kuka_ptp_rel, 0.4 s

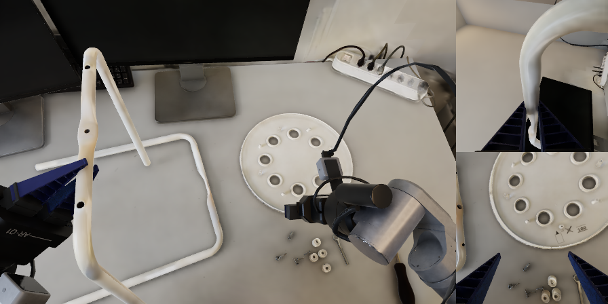R joints -23 -43 21 -125 -39 87 -46, 380 -174 95, 44 20 -87, 7 -98 -18, 103. L joints -75 118 -105 -130 56 -66 147, 326 190 472, 47 -83 29, -2 -34 -94, 18. Camera 151 28 838, 46 -3 -89, -7 -100 0

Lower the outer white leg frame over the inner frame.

R: PTP_REL {A1 -13.39, A2 8.73, A3 21.39, A4 7.41, A5 12.16, A6 1.41, A7 14.23}
L: GRIP(0.0)
